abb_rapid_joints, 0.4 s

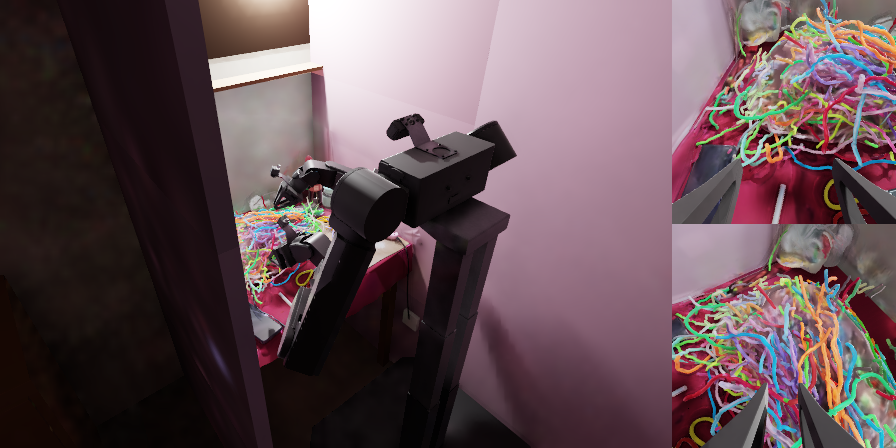R joints -43 1 36 -69 -32 24 59, 549 93 213, 37 63 -68, 86 -51 0, 23. L joints 3 -25 -44 118 -3 60 -59, 369 204 171, 82 20 -54, 22 -97 -2, 69. Camera -491 696 944, 63 -53 -56, -64 -77 0
T_ROB_R: MoveAbsJ [-43.4,0.9,35.8,-68.8,-32.0,24.1,58.8], vmax, fine, tool0;
T_ROB_R: g_MoveTo 22.9;
T_ROB_L: MoveAbsJ [3.2,-25.4,-43.9,118.4,-2.8,60.5,-58.7], vmax, fine, tool0;
T_ROB_L: g_MoveTo 69.1;

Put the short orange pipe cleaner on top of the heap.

Stop;
